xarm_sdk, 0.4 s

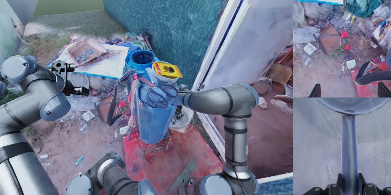R 507 -234 425, -54 19 -82, -32 -95 -1, 27. L 379 352 908, 48 -3 -88, -3 -100 2, 88. Camera -48 21 1398, 64 -2 -77, 0 -100 2
right.set_servo_cartesian([506.8, -233.6, 425.3, -179.4, 34.7, -18.4])
right.set_gripper_position(263)
left.set_servo_cartesian([379.5, 351.8, 907.6, 178.8, -28.4, -1.2])
left.set_gripper_position(850)

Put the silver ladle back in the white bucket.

right.set_servo_cartesian([506.5, -235.2, 418.1, -179.7, 33.6, -18.7])
right.set_gripper_position(0)
